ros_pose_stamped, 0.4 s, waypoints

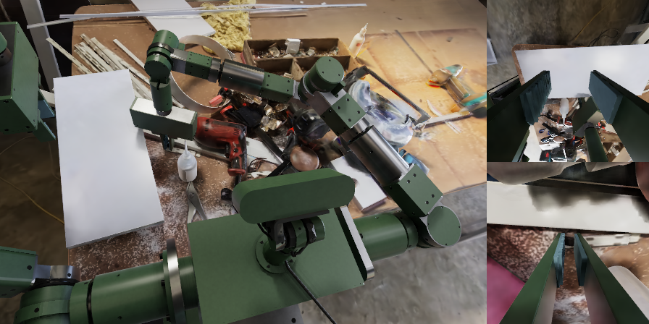R 474 143 22, 0 0 -100, -43 -90 0, 11. L 388 355 267, 1 0 -100, 100 6 1, 47. Base. Head 0 48. Camera -1 148 735, 46 -24 -85, -24 -96 14
right_pose: {position: {x: 0.4740, y: 0.1433, z: 0.0216}, orientation: {x: 0.975, y: -0.221, z: 0.001, w: 0.000}}
right_gripper: {position: 0.0114}
left_pose: {position: {x: 0.3879, y: 0.3550, z: 0.2670}, orientation: {x: 0.687, y: 0.726, z: 0.004, w: 0.005}}
left_gripper: {position: 0.0467}
base: {forward: 0.0000, left: 0.0000, turn_left: 0.000}
head: {pan: 0.000, tilt: 0.834}

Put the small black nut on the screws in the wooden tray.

right_pose: {position: {x: 0.4730, y: 0.1431, z: 0.1410}, orientation: {x: 0.976, y: -0.220, z: 0.003, w: -0.008}}
right_gripper: {position: 0.0000}
left_pose: {position: {x: 0.3861, y: 0.3536, z: 0.2669}, orientation: {x: 0.688, y: 0.725, z: 0.004, w: 0.002}}
left_gripper: {position: 0.0465}
head: {pan: 0.000, tilt: 0.832}
